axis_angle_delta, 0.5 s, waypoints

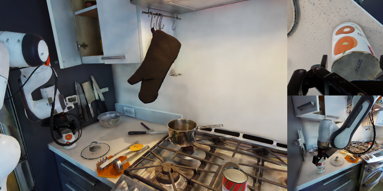R 456 466 88, 22 15 -96, -58 81 -1, 88. Camera -8 -553 568, 75 61 -26, 61 -79 -8

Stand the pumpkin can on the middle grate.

position: 0.2 0.1 0.0; rotation: 1.00 0.05 -0.07 0.3; gripper: 8.4
